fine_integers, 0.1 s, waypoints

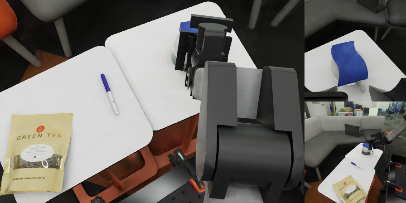R 400 -314 96, 59 -50 -64, -65 -76 0, 74. Camera 150 -1 750, 31 -20 -93, -53 -85 1
40044,-31388,9570,24467,-8986,11492,7400

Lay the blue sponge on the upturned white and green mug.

38350,-30325,15570,23924,-8717,12340,7394
